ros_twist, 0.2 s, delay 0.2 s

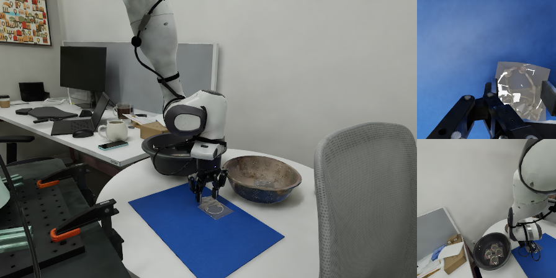R 552 8 19, 0 1 -100, 98 -18 0, 54. Camera 82 -538 447, 62 73 -30, 77 -63 5

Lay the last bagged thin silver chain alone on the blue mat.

twist: {linear: {x: -0.006, y: -0.057, z: 0.145}, angular: {x: 0.00, y: 0.00, z: 0.00}}
gripper: {position: 0.015}
